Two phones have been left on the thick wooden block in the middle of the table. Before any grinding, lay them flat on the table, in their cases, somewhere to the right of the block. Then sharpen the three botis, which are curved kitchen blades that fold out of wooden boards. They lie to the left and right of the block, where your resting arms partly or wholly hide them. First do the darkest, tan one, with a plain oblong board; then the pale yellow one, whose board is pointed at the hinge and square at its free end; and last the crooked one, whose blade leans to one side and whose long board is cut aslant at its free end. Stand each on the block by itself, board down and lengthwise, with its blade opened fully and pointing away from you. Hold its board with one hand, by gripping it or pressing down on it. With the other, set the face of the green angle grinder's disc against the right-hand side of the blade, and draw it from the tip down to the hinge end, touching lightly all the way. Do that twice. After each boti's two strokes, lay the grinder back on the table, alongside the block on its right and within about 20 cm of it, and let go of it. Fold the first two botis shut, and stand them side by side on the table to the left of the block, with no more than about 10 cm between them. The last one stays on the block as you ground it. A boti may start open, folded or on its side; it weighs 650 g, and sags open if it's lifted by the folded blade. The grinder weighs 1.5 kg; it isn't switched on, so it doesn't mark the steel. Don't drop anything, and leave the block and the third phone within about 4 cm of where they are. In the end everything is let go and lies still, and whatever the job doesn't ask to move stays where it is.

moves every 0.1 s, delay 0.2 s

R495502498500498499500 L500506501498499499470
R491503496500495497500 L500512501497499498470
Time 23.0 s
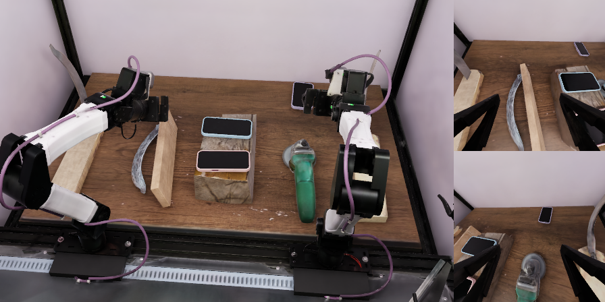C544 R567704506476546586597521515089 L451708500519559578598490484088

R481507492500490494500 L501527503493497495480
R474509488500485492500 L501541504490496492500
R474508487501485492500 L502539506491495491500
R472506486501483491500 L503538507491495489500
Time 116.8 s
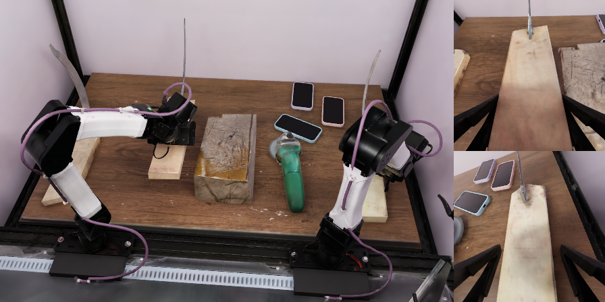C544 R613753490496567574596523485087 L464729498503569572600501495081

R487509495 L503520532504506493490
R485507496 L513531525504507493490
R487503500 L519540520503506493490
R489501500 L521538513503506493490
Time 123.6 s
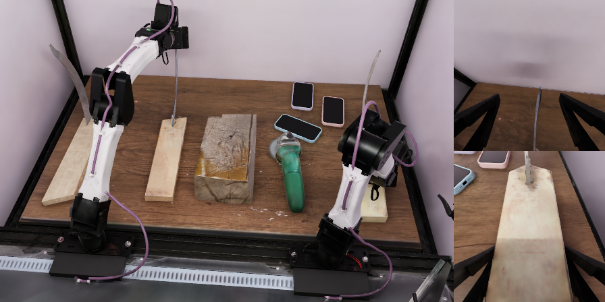C544 R610761488511569571599501484088 L455702583497548588600499504087

L512548497487507500500
L510527497492506499500
L507507498497504498500
L504496499501502498500
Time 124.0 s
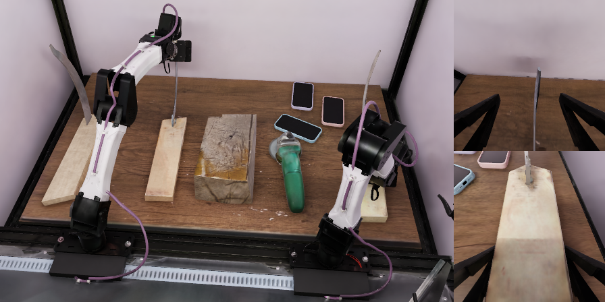C544 R610761488511569571599501484088 L458717582500559580600501499087

L502494501
L500493501
L499493501
L499493501
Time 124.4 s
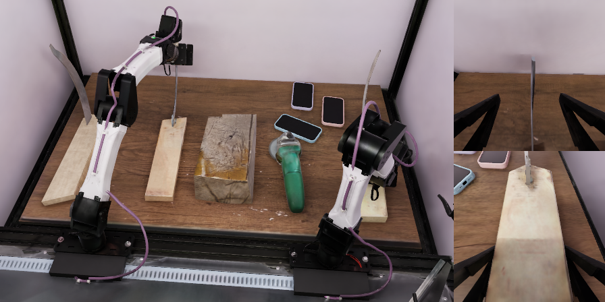C544 R610761488511569571599501484088 L459719582504562579600500496087

L499494501
L499495500
L499496500
L499497499
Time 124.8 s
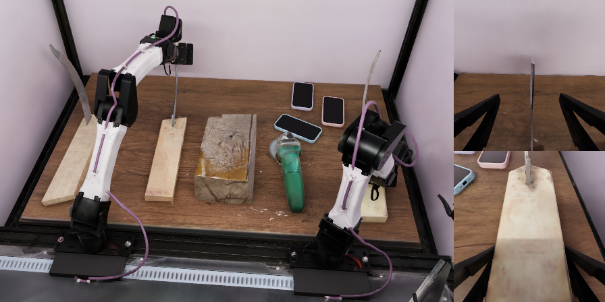C544 R610761488511569571599501484088 L459718582504561579600499496087

L500495499
L500495499
R500500500500500500460 L501497502500500500460
R500500500500500500460 L502499505500501500460
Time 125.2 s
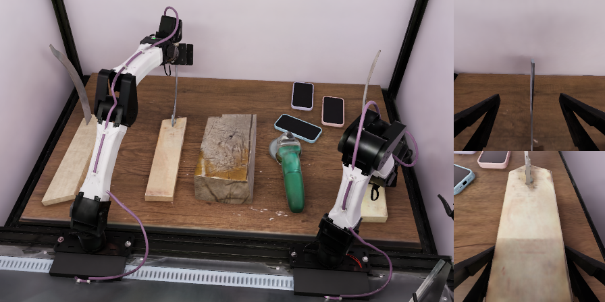C544 R610761488511569571599501484088 L459719582504561579600499496087

R501500500500501500460 L504504512500502500462
R501500500500501500460 L506510517500502500486
R501500500500501500460 L505522520498502501492
L503540519494502502500
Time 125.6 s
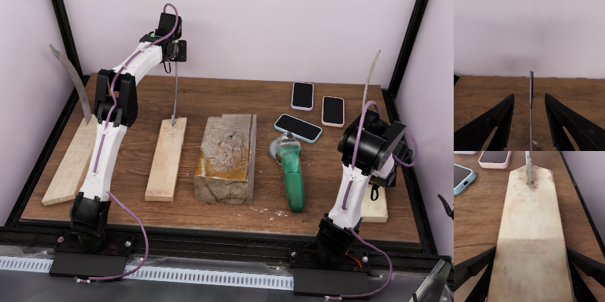C544 R610761488510570571599501485084 L460714584505557582600498496041

R505487508505500497490 L502546513492502503500
R509475517511498494490 L501541508492501502500
R511468521514498492490 L500533503493501502500
R513454525517497490490 L502522502495501501500
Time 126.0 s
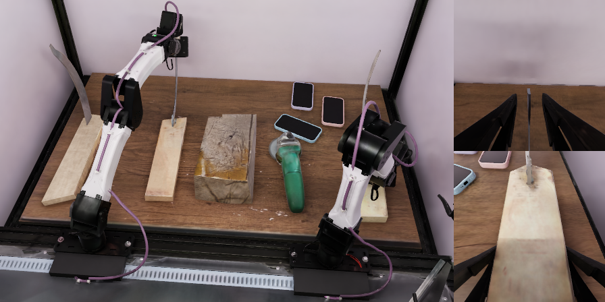C544 R610761488510570571599501485084 L461716589505555583600498495036

R514439529520496488490 L502520501495501501500
R515436530520496488490 L501522501495501501500
R515423530520496488490 L501526501494501502464
R515428531520496488490 L501529500494501502463
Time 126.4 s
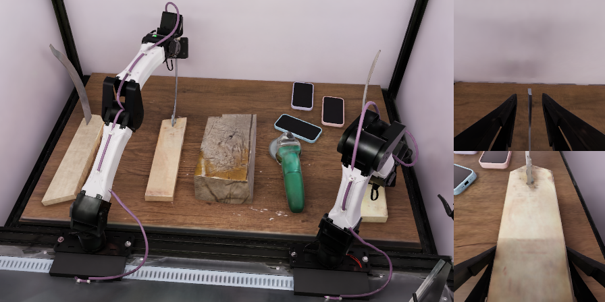C544 R610760488510570571599501485084 L461716590505556583600498495036

R516433531520496489490 L501527500494501502479
R516425532520496488490 L502522499495501501500
R516430531519496489490 L502521498495501500500
R516432531519496489490 L502521498495501500500
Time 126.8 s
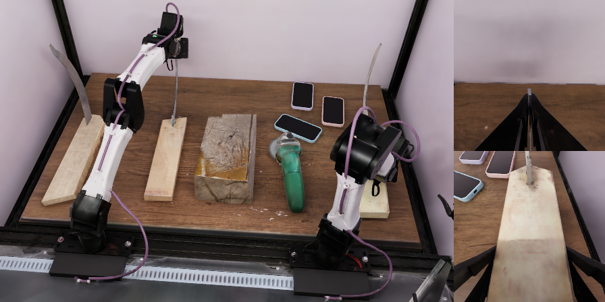C544 R610755488511569572599500485084 L460718591505556583600499495003

R517436533521496488490 L501520498495501500498
R516429532520496488490 L501520498495501500498
R516431531520496489490 L501519498495501500498
R516431532520496488490 L501519498495501500498
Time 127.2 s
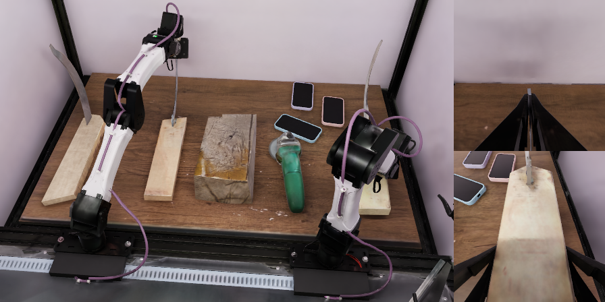C544 R609751488511569571599501485084 L461718591505556583600500495003

R517434533521496487490 L500518497495500500498
R514424532521496488490 L500517496495500500498
R513426531520496488490 L500516496495500500498
R514427531521497488490 L499516495495500500498
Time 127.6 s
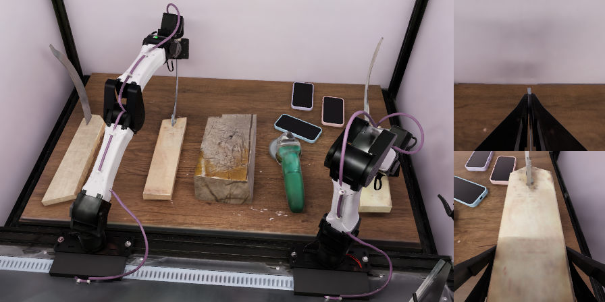C544 R609749487510570571599501485084 L461718591505556583600500494003

R516431532522497487490 L500516495495500500498
R513424531521497488490 L500516495495500500498
R513427530520497489490 L499512494494500500498
R514427530520497488490 L499512494494500500498
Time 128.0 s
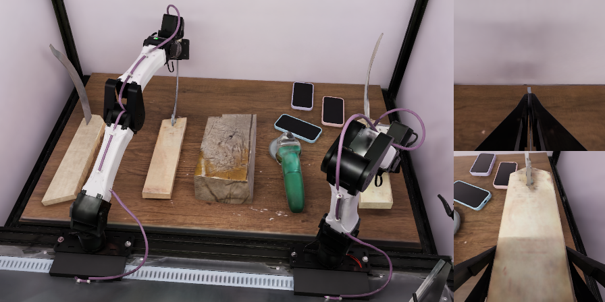C544 R609745488510569572599501485084 L461719592506555583600500494003

R516431531521497487490 L499511494494500500498
R514427529521497488490 L499511493495500500498
R514429528520498488490 L499511493495499500498
R514429529521498488490 L498511493495499500498
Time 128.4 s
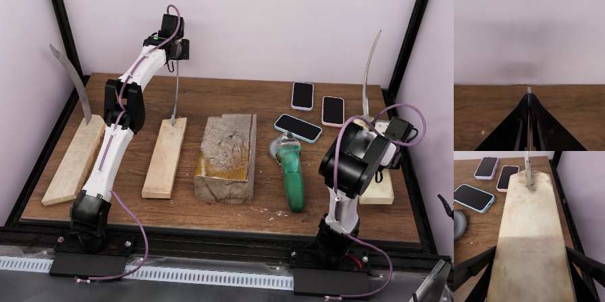C544 R608742488510569572599501486084 L461719592506555583600500493003

R516431530522498487490 L498510493494499500498
R517435530521498487490 L498510492494499500498
R506426530521498488490 L499510492494499500498
R506426530521498488490 L498509492494499500498
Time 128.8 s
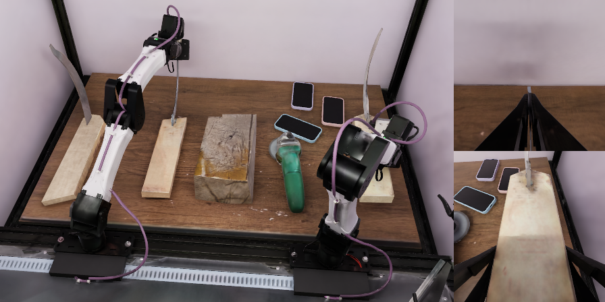C544 R608740488510569572599502485084 L461720592506555584600499493003

R508429529521498488490 L498509492494499500498
R502429525520499489490 L498510492494499500498
R501438522517500491490 L498509492494499500498
R487439521517500493490 L498503490498499500498
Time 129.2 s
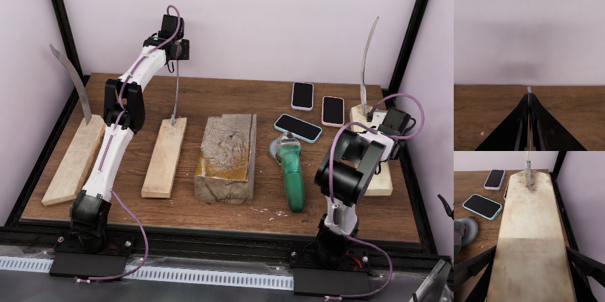C544 R606733490510566575599500487084 L461720592506555584600499493003

R477438523518500493490 L498496487501499500498
R475438523519501493490 L498491485503499499498
R473442523519503495490 L498488481506499500498
R473449521519505497490 L499485477508499500498
